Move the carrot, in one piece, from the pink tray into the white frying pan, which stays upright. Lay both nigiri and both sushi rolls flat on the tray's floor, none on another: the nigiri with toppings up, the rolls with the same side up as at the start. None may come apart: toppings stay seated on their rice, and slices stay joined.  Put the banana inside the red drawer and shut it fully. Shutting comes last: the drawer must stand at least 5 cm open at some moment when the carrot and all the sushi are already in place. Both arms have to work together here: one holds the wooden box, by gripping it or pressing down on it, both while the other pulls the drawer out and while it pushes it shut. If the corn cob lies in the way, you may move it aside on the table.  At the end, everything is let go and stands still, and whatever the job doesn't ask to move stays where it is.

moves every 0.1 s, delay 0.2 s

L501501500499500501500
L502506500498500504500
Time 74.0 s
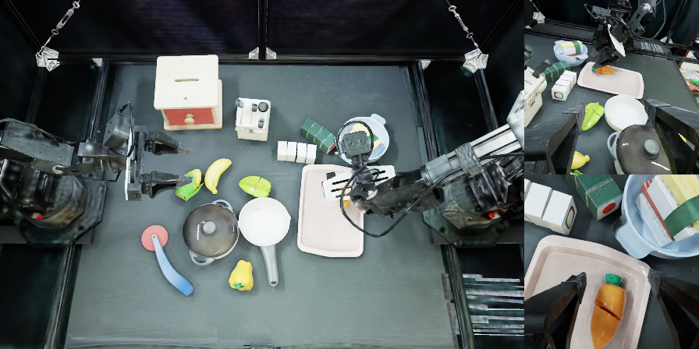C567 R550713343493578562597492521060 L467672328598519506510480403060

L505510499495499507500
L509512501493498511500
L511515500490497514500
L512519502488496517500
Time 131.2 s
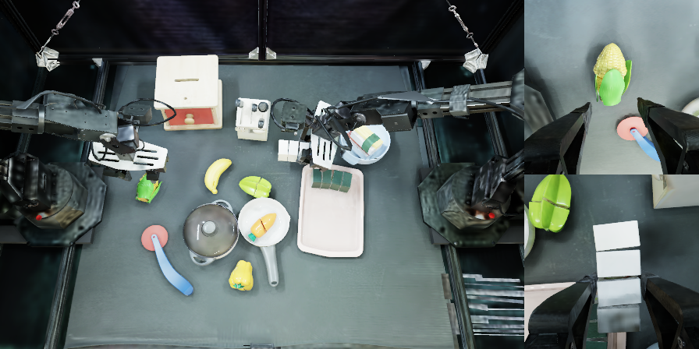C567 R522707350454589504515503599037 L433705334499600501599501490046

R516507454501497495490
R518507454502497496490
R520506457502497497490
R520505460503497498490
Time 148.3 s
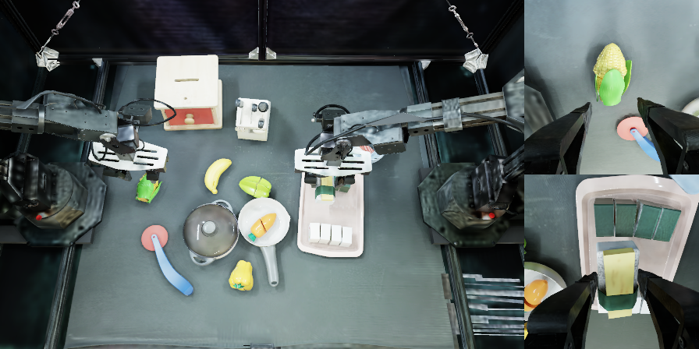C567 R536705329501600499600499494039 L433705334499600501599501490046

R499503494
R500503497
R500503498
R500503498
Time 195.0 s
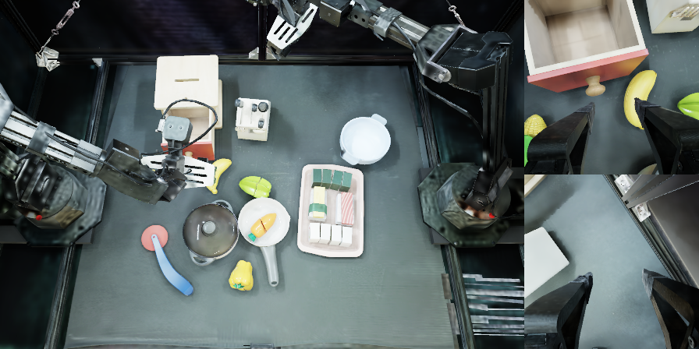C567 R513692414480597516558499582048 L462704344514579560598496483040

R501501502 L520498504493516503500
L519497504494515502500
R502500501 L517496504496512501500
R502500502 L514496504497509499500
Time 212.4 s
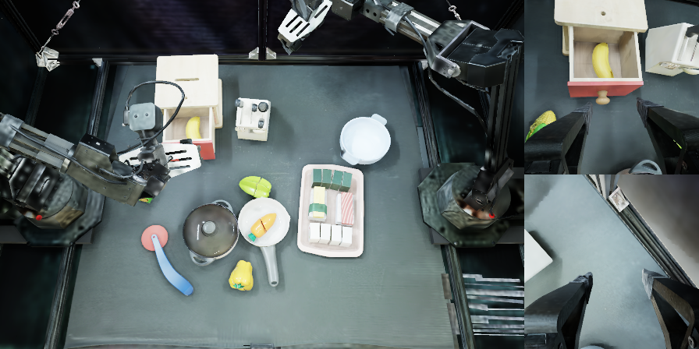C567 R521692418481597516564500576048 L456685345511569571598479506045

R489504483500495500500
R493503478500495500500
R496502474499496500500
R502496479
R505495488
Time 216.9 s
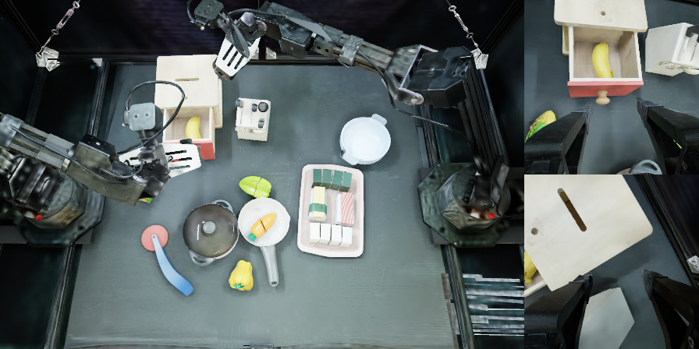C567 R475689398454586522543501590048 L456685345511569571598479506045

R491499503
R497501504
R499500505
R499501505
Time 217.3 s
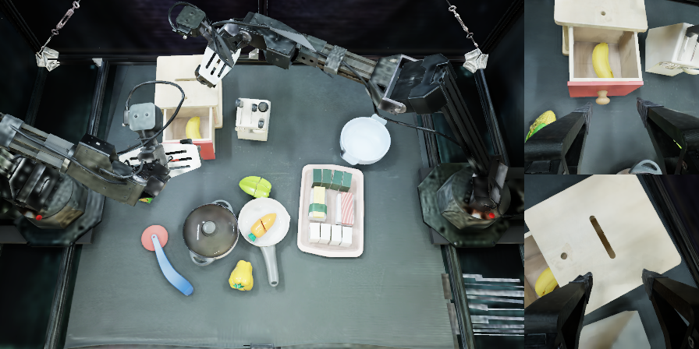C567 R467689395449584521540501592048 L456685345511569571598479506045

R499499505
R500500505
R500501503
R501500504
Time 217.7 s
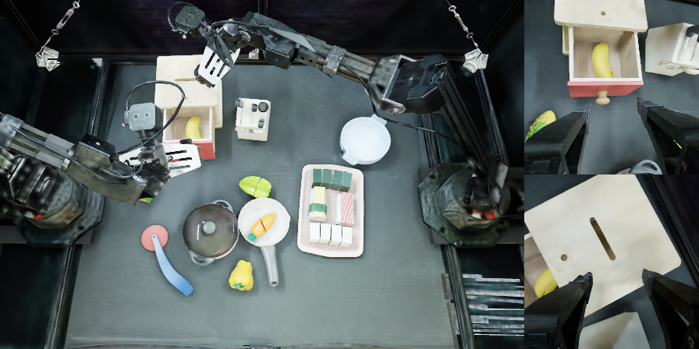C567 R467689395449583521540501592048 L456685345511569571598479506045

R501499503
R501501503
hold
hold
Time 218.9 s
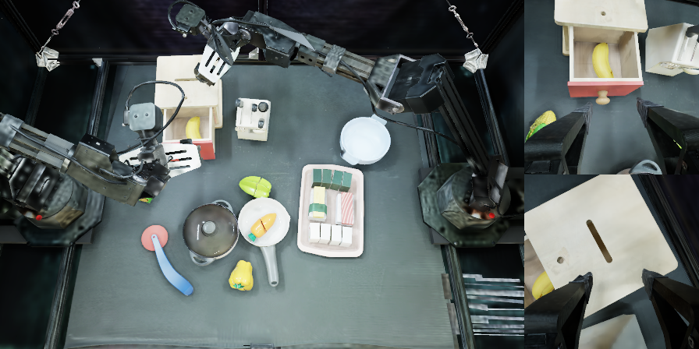C567 R466690397448583522540501592048 L456685345511569571598479506045

R502516498
R502515498
R502513499 L501504496
R502513498 L502509492
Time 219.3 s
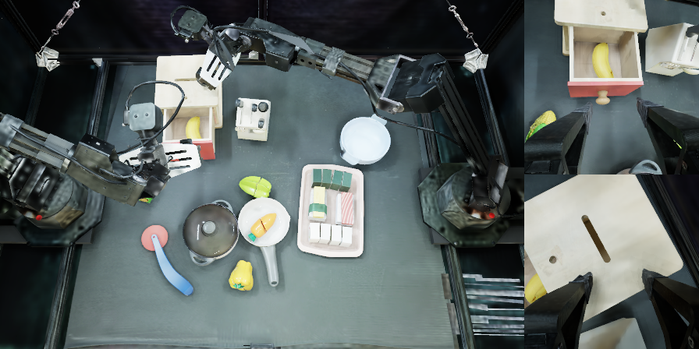C567 R467694397448583522540501592048 L456685345511569571598479506045

R502513498 L501511490
R502512498 L501514493
R502511498 L500517497
R503510498 L499518501
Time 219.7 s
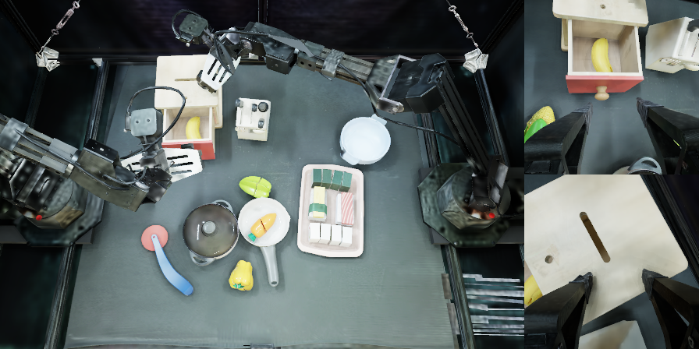C567 R467696397448582522540501592048 L457687343511569571597478506045

R503512498 L499518502
R504513498 L499519503
R504513498 L499519503
R505515497 L498515503
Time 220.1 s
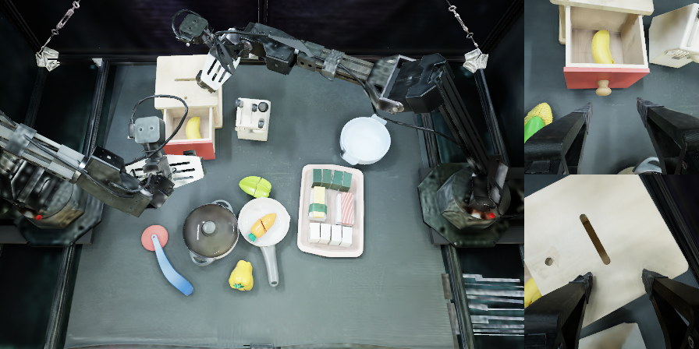C567 R466696397447582522540501592048 L457693342512569571597478505045

R505514497 L498515504
R505513497 L498516504
R505513497 L498518505
R505513497 L498518506
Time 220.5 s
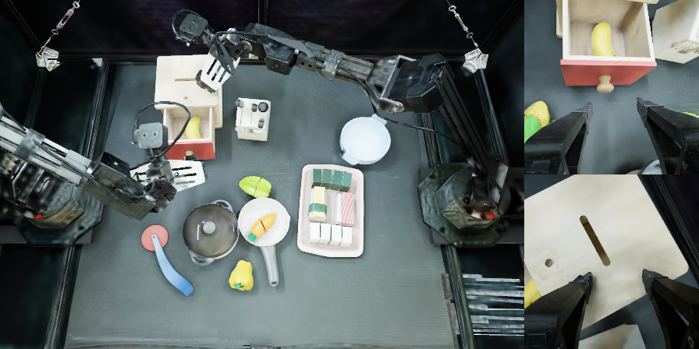C567 R466696398446581523540501592048 L457698342512569571598478505045

R505513497 L498518506
R504512497 L497519505
R505513497 L497515504
R504512496 L498512508
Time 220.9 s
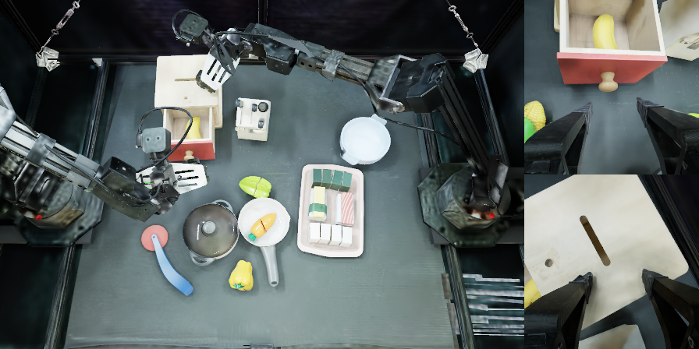C567 R466696398446581523540501592048 L457704343512569571597478505045

R504512496 L498512513
R505512497 L498512516
R505513497 L498512517
R504512497 L499512516
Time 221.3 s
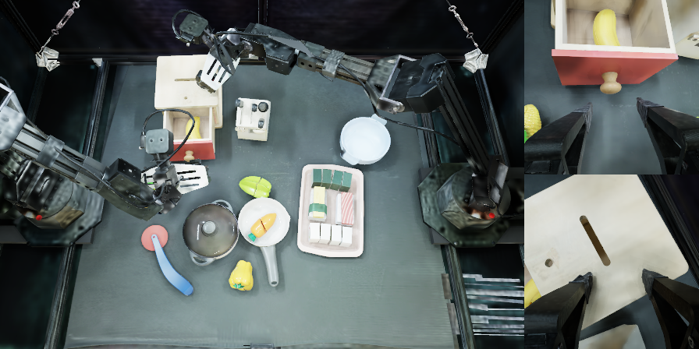C567 R466696398446581523540501592048 L458708345512569571598478504045

R505513497 L498511513
R505513497 L497508515
R504513497 L497504517
R505512497 L496502520
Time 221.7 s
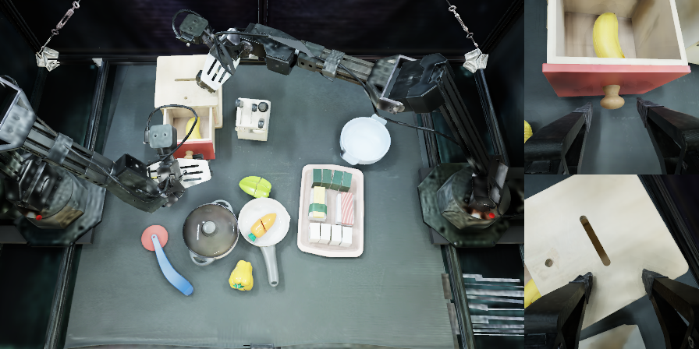C567 R466696398446581523540501592048 L458711350512569571598478504045

R504512496 L495502520
R504513497 L496501520
R505513497499500497500 L495500518
R504513497 L495499518
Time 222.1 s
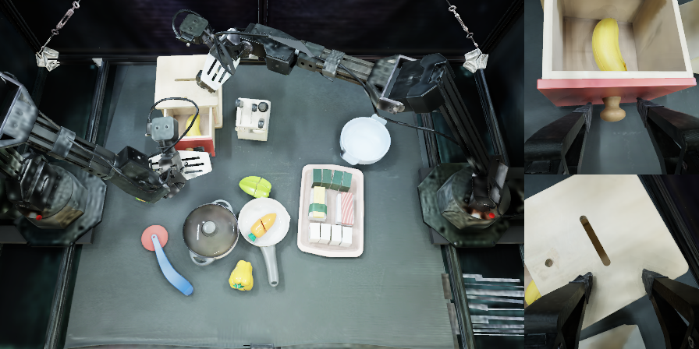C567 R466696398446581523540501592048 L458712355512569571598478505045

R504512497 L495499518
R504512496499500497500 L495499521
R504512497499500497500 L496498521
R505513497498500497500 L496498521
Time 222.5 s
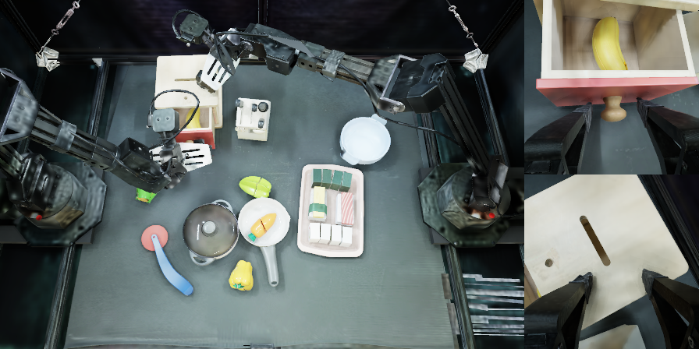C567 R466696398446581523540501592048 L458713360512569571598479504045

R504512497499500497500 L495498518
R505513497499500497500 L496498517
R505513497499500497500 L495498516
R505512497499500497500 L496497517
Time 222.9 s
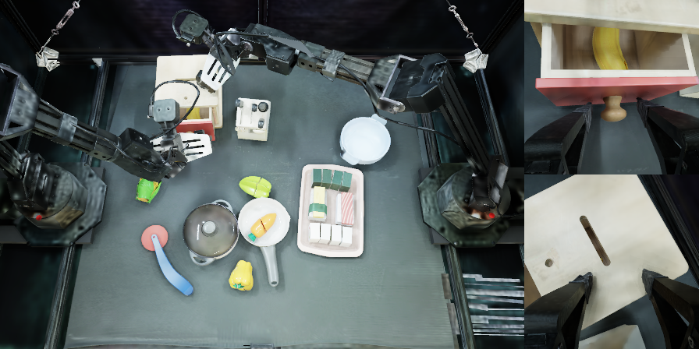C567 R466696398446581523540501592048 L458713366512570571598479505045

R505513497498500497500 L496497516
R505513497498500497500 L496498515
R505513497499500497500 L496498513
R505513497499500497500 L496497513
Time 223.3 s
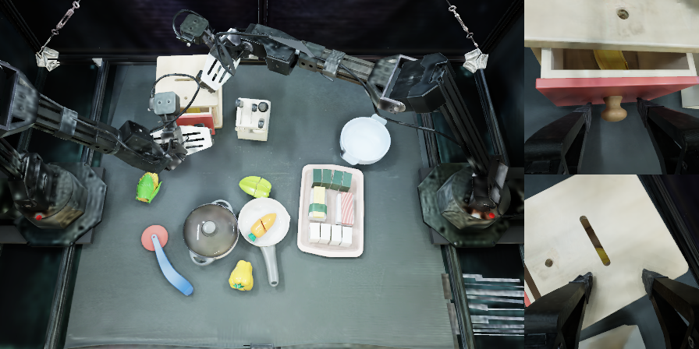C567 R466696398446581523540501592048 L457713370512570571598479504045

R504512497499499496500 L497497512
R504511497499499497500 L497497512
R504512498499500496500 L497497509
R504511497499499497500 L497497509
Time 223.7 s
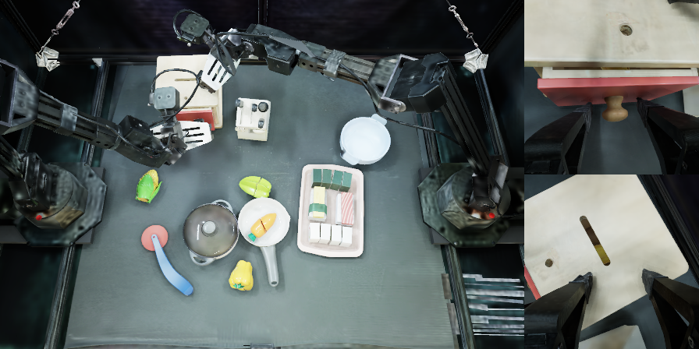C567 R466696398445581523540501592048 L457713373511570571598480504045

R503512497499499497500 L497498509
R503511497499499497500 L498497510
R504512497499500496500 L498497510
R504511497499500497500 L497498509
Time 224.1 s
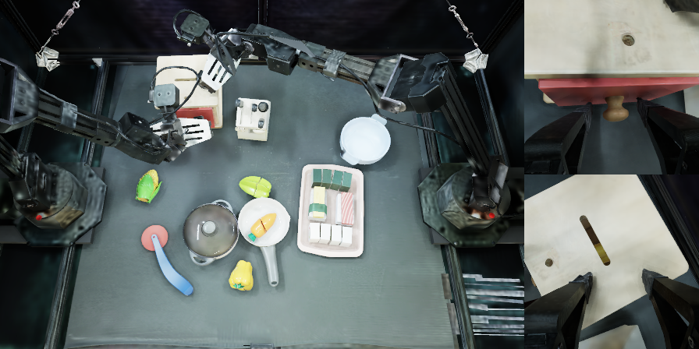C567 R466696398445581523540501592048 L457713375512570571598480504045

R504512497499499496500 L498497510
R504512497499499496500 L498497510
R504512497499499496500 L498497508
R504513498499499496500 L499497508
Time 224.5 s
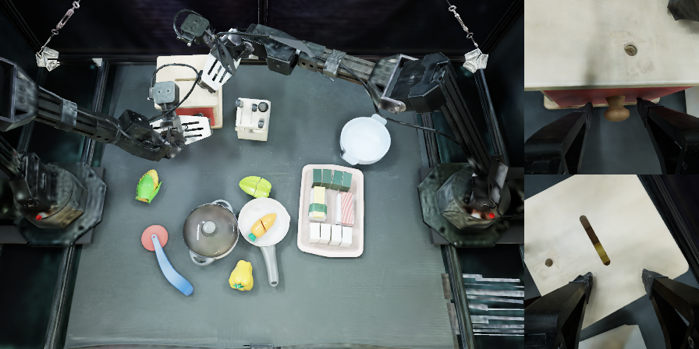C567 R466696397446581523540502592048 L456713377511570571598480504045

R504513497499499497500 L499497509
R503513497499499497500 L500497509
R503512499499500497500 L500497510
R504513498499500497500 L500497508
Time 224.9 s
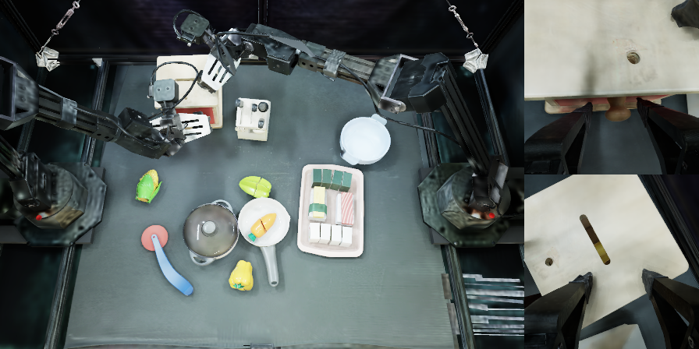C567 R466696397446581523540501592048 L456713378511570571598480504045

R503512497499500497500 L499497508
R503511497499500497500 L499497508
R503511498499499497500 L500496508
R503511498499499497500 L500496508
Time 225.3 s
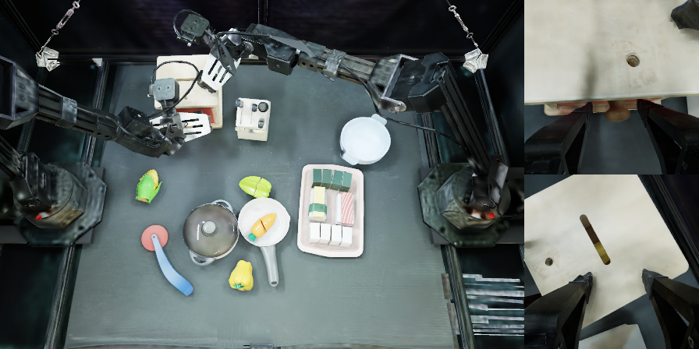C567 R466696397446581522540501592048 L456713378512570570598480504045

R502512497499500497500 L500496508501497499500
R503513497499500497500 L498497508501497499500
R503512497499499497500 L498498507
R502512497499499497500 L498498506
R502512496499499497500 L498498505
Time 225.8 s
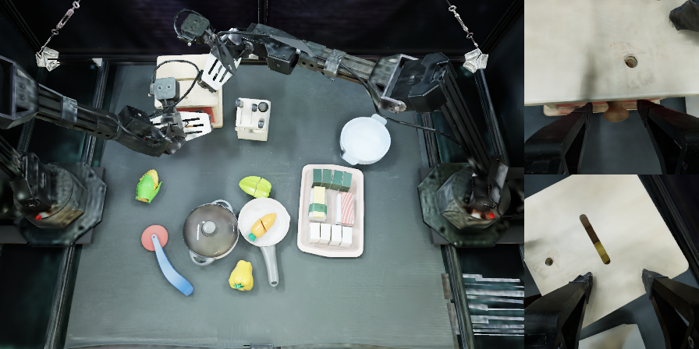C567 R466696398446581523540501592048 L456713379512570571598480504045

R502513495499499497500 L498499504
R502512496499499497500 L498500503
R502511496499499497500 L498500503
R502511496499499497500 L498499503
R502512496499499497500 L497499503
R502511496 L497499502
R502512496499500497500 L497499503
R501511495 L498500503
R501511495499499497500 L498499503
R502511496499499497500 L497499502
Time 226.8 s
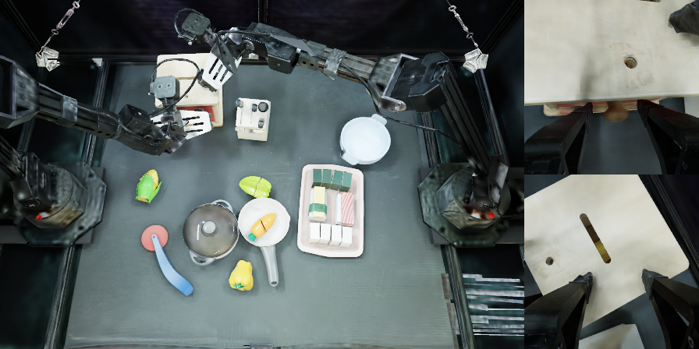C567 R467696398446581523541501591048 L457712379512570571598479504045

R502512495499499497500 L498499502
R502512495499499497500 L497500502
R502511496499499497500 L498500502
R502511496499499497500 L498498497
R502511496499499497500 L499496490
R501511495 L499495487
R501511496499499497500 L501491483
R502511495499499497500 L503490481
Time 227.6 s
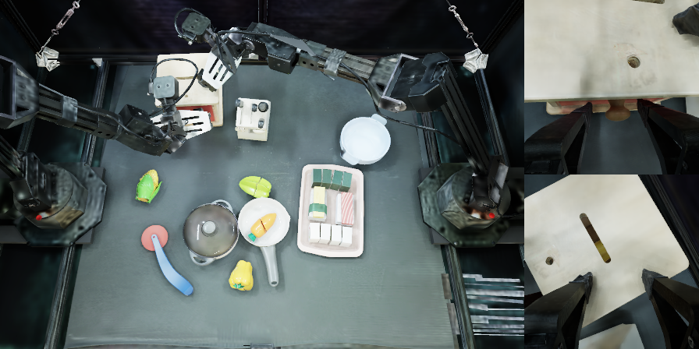C567 R467696398446581523541501591048 L456712379510569572598480507045

R502512495499499497500 L505492481499504500500
R502505496499499497500 L507493481499505500500
R501499496499499497500 L508492481499505500500
R502494496499499497500 L508490481499505499500
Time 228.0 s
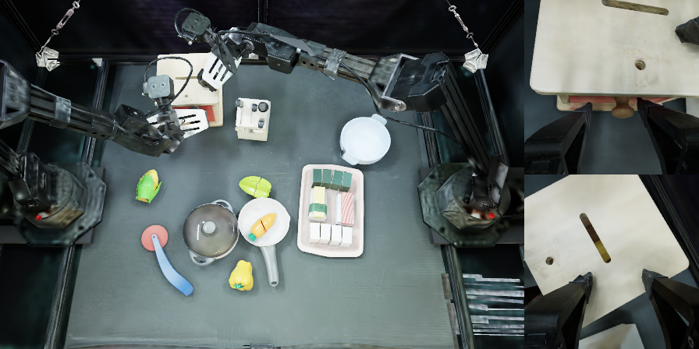C567 R467696398446581523541501591048 L454709378506569572597480510045

R500489497 L508490481499506499500
R498483497 L508490482499506499500
R496478498 L508490481498506499500
R494471499501499503500 L509490482499506499500
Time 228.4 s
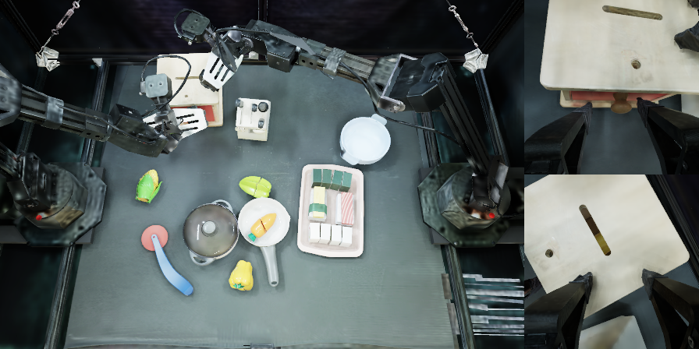C567 R469696398450584521540501591048 L453706377506568573597480511045

R493472498502499504500 L509492482499506500500
R494477499502500504500 L509496484499505500500
R494481499502500504500 L509498485499506499500
R494481499501500504500 L509500485499506499500
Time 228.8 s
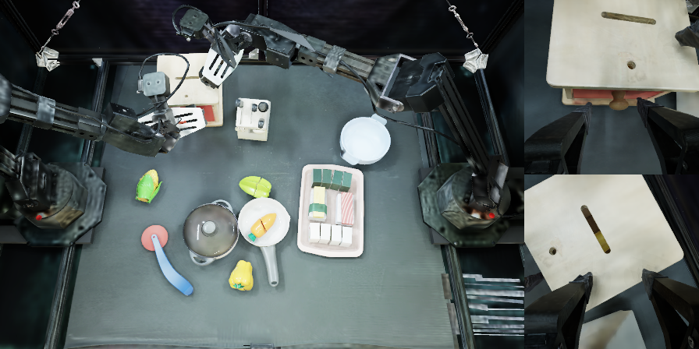C567 R469694397452585521540501592048 L453703375506568573597480511045

R493480498501500505500 L509500485499506499500
R493481499502500505500 L509501485499506500500
R493482499502500504500 L510500485499506500500
R494483498501500504500 L507501489498504500500
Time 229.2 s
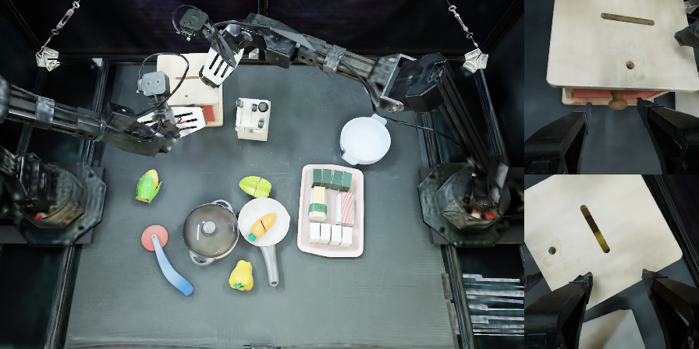C567 R469693398452585521540500592048 L454702375507568573597479510045

R496487497 L503500494
R497490498 L502500498
R498491499
R499492499
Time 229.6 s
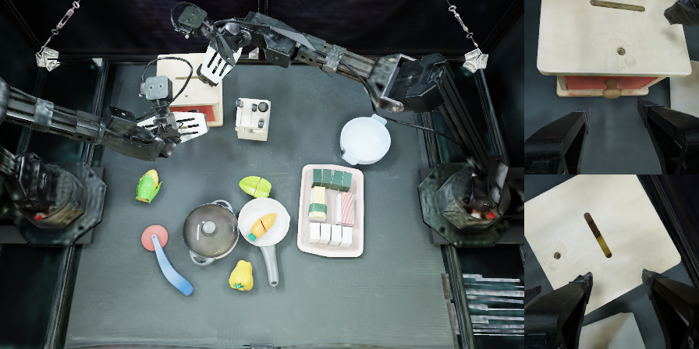C567 R468691397450584521540501592048 L455703372510569571598479507045

R500496500
R500498500
hold
R501502499
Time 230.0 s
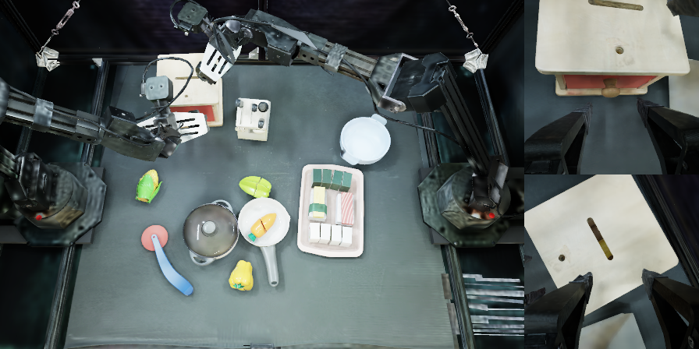C567 R467689397448583522540501592048 L456702372510570571598479506045

hold
hold
R501502500
R501503500
hold
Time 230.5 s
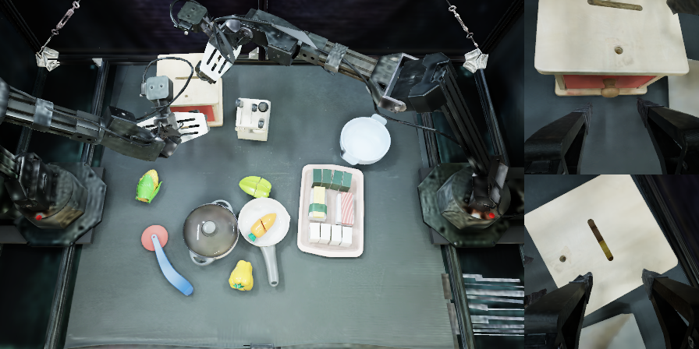C567 R467689397448583522540501592048 L456702372510570571598479506045

R501502500
R501503500
hold
R501503500
R500502500
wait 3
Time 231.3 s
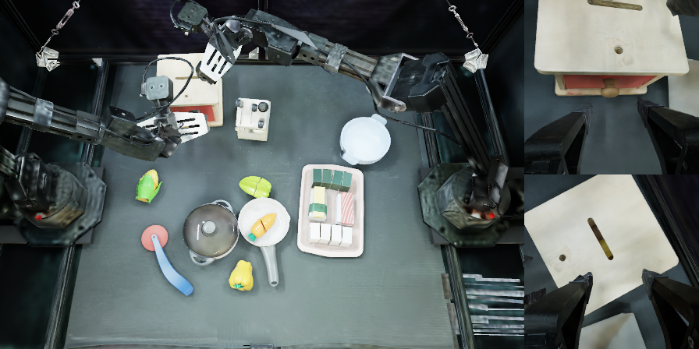C567 R467689397448583522540501592048 L456702372510570571598479506045

hold
hold
hold
hold
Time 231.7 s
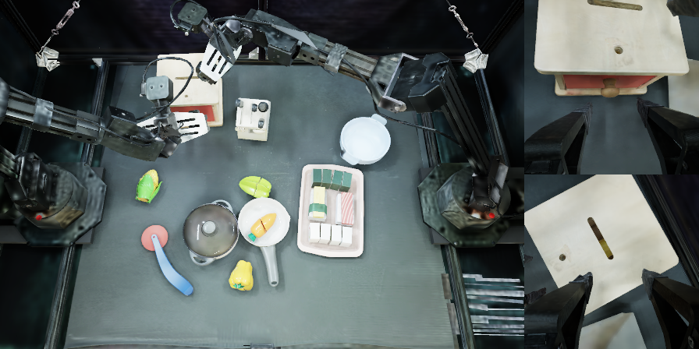C567 R467689397448583522540501592048 L456702372510570571598479506045

hold
hold
hold
hold
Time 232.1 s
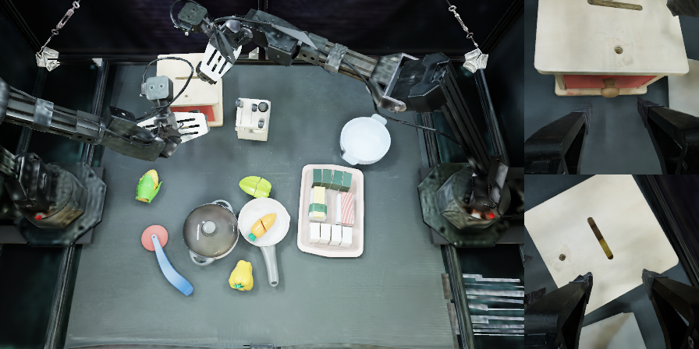C567 R467689397449583522540501592048 L456702372510570571598479506045

hold
hold
hold
hold
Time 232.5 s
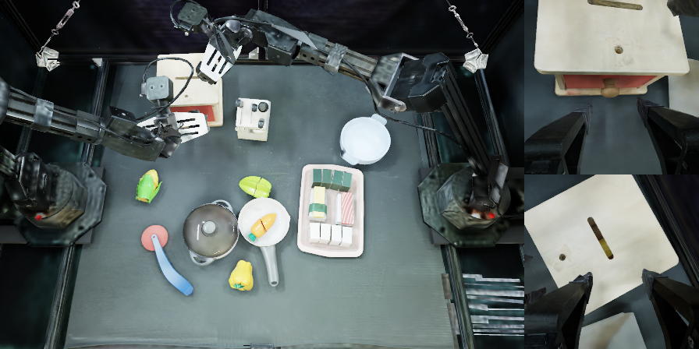C567 R467689397449583522540501592048 L456702372510570571598479506045

done
